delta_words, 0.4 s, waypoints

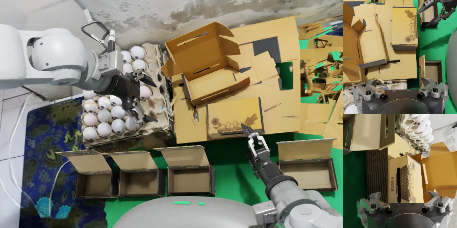R -55 789 216, -39 48 78, -1 -85 52, 96. L -266 671 299, 27 96 4, 3 3 -100, 96. Camera 1006, -30 89 35, 95 32 0

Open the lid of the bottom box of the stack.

R left 16 down 6 away 18 tipaway 0 open 1 L left 44 up 16 away 2 tipaway 0 open 1
